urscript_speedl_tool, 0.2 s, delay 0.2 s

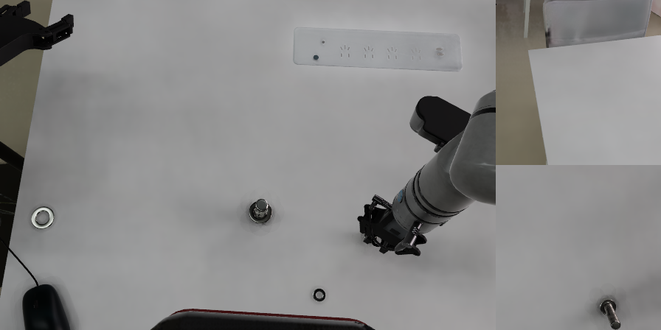R 184 710 99, -7 99 -11, 84 0 -54, 18. L -293 638 411, 26 58 77, 95 0 -32, 62. Camera 801, 0 96 28, 100 0 0

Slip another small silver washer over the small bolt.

speedl(in_tool([0.024, 0.000, 0.020, 0.00, 0.00, 0.00]), a=5) # right
rq_move(197) # right
speedl(in_tool([0.000, 0.000, 0.000, 0.00, 0.00, 0.00]), a=5) # left
rq_move(0) # left
